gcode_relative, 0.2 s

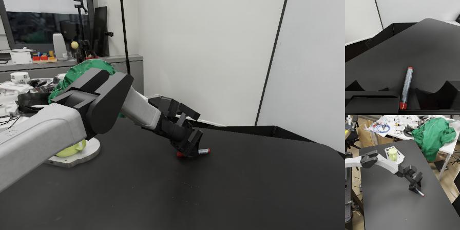R 618 -239 15, 55 -62 -55, -74 -67 1, 73. Camera -21 -287 464, 89 17 -43, 20 -98 4

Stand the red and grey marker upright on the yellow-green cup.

G91 G1 X1.1 Y-1.0 Z-2.8 A0.0 B0.0 C0.3 S72.3
